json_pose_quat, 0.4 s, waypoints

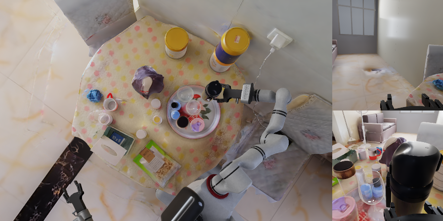R 234 -523 199, 73 40 -55, 48 -88 0, 62. L 515 320 213, 92 -28 -28, -28 -96 5, 63. Camera 305 -203 1534, 6 -6 -100, -78 -63 -1
{"right": {"position": [0.234, -0.523, 0.199], "rotation": [0.117, -0.853, -0.219, -0.460], "gripper": 0.062}, "left": {"position": [0.515, 0.320, 0.213], "rotation": [0.104, 0.795, -0.097, 0.590], "gripper": 0.063}}

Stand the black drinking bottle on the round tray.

{"right": {"position": [0.189, -0.483, 0.192], "rotation": [0.158, -0.828, -0.294, -0.450], "gripper": 0.021}}
